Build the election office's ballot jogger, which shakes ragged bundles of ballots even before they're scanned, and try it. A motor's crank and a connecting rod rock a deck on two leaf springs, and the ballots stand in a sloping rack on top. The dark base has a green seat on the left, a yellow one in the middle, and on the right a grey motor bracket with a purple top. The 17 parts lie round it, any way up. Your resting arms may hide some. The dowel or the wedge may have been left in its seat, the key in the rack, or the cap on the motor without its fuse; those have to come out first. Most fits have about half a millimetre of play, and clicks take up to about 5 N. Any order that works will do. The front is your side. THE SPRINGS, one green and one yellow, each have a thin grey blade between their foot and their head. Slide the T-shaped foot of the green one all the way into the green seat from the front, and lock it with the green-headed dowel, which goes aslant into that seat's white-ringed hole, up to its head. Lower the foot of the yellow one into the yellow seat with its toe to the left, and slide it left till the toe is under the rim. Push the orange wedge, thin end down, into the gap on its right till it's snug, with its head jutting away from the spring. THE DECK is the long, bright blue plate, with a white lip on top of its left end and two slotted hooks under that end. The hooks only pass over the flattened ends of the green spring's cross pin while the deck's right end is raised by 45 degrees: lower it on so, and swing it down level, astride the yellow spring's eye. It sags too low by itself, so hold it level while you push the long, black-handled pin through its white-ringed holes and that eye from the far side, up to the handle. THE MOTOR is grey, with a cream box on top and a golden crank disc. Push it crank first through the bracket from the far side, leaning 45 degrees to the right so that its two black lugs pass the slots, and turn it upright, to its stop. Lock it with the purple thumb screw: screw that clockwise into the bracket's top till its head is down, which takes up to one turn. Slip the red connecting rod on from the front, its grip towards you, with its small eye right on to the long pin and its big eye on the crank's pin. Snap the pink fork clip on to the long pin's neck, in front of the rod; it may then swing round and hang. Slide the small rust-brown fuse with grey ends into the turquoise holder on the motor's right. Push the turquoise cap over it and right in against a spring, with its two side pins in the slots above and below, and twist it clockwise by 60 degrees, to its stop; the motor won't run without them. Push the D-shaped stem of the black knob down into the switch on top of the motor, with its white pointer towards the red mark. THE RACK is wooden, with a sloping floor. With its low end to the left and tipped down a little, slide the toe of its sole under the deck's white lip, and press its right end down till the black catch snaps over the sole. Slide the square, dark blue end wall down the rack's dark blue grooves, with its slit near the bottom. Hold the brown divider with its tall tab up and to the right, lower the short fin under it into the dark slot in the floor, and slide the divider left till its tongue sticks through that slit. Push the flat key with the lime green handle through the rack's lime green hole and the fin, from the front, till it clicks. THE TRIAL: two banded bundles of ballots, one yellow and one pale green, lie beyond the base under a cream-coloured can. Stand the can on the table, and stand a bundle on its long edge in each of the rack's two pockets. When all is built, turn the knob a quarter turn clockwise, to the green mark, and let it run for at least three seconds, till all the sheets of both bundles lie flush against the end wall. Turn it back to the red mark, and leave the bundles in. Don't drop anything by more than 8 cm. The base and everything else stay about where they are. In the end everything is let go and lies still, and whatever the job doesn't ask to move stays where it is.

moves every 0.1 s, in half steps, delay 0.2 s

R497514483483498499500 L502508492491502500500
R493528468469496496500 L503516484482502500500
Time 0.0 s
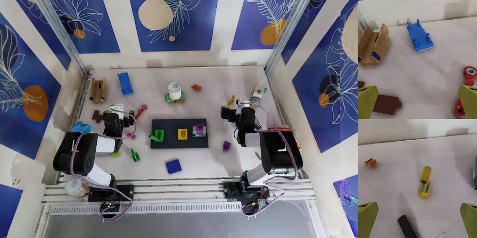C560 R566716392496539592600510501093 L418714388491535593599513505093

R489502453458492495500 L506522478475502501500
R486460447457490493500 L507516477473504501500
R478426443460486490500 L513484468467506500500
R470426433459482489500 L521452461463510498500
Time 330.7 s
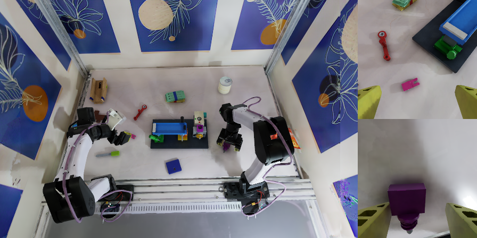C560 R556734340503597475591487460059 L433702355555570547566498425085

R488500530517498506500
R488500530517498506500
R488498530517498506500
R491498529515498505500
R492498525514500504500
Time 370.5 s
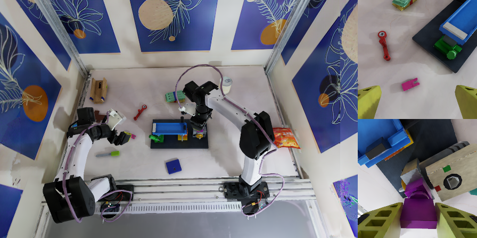C560 R520708359501600499550500587033 L433702355555570547566498425085

R500504500500602500490
R500504500500626500490
R497504501500638500490
R497504501500644500490
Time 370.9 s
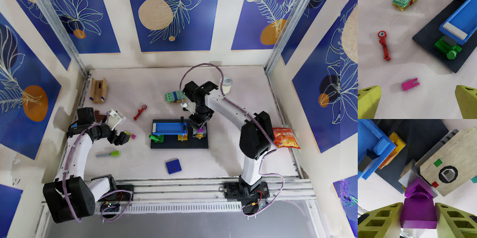C560 R520708359501600499575500567033 L433702355555570547566498425085

R497504501501648503490
R498504499501626503490
R497506501501602503490
R498506499501606503490
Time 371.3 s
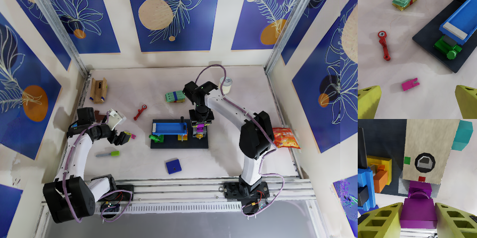C560 R520708359501600499600499506033 L433702355555570547566498425085

R498506499501620503490
R498506499501636503490
R498506499501644503490
R498506499501648503490
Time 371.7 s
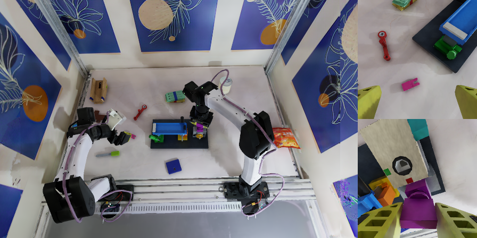C560 R520708359502600499589498455033 L433702355555570547566498425085

R498506499501648503490
R498506499501608503490
R497506501500568504490
R496504498500536504490
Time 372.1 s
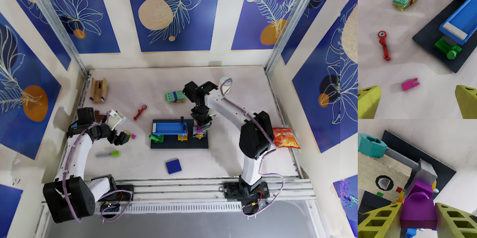C560 R519708359502600499542498409033 L433702355555570547566498425085

R496502498502520505490
R498502499502512505490
R496502498502508505490
R498502499500504504490
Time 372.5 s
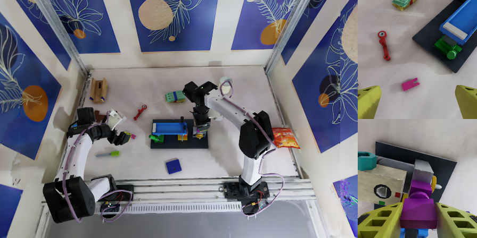C560 R519708359502600498522498403033 L433702355555570547566498425085

hold
hold
hold
hold
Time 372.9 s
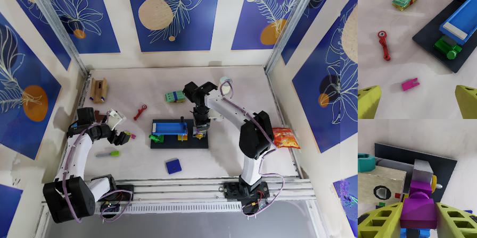C560 R519709359501600499519498402033 L433702355555570547566498425085

hold
R499500497499498502517
R499500497499498502517
R499500497499498502516
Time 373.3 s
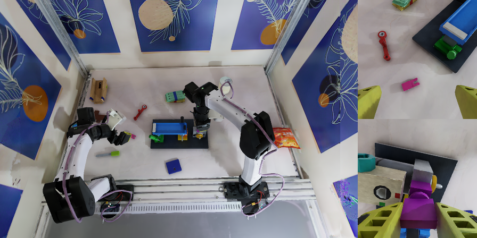C560 R519709359501600499519499402033 L433702355555570547566498425085

R505496498
R510496498
R510496498
R510496498
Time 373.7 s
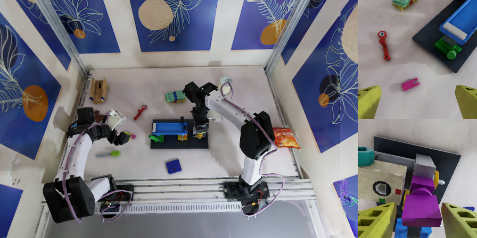C560 R517709359497600499519499402049 L433702355555570547566498425085

R508496497
R508496497501454494500
R510496498503408495500
R510496498502372496500
R509496500502354496500
R507496499502344496500
R507496499502340496500
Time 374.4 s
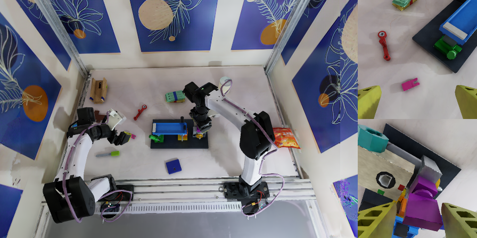C560 R518709359498600499556500417049 L433702355555570547566498425085

R507496499502338496500
R506496501502336496500
R504496502503336499500
R504496502503336499500
